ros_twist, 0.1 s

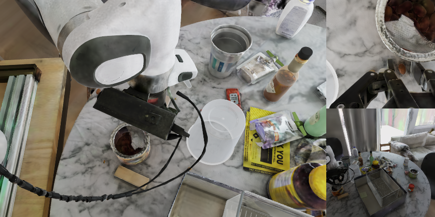R 389 47 14, -9 -17 -98, -88 48 -1, 29. Camera 414 -177 549, 3 45 -90, 100 -6 0

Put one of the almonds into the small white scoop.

twist: {linear: {x: -0.008, y: 0.004, z: 0.000}, angular: {x: 0.00, y: 0.00, z: 0.00}}
gripper: {position: 0.000}
